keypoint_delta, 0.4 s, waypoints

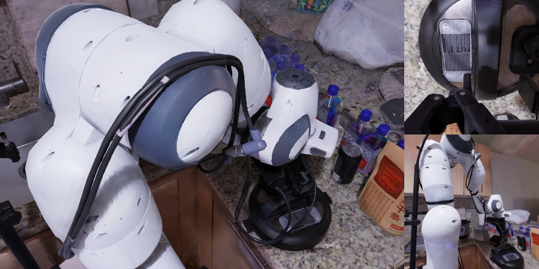R 223 764 573, 16 99 6, -34 0 94, 53. Camera 921, 0 72 69, 100 0 0

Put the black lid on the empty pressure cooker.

R510568504507498506508499497
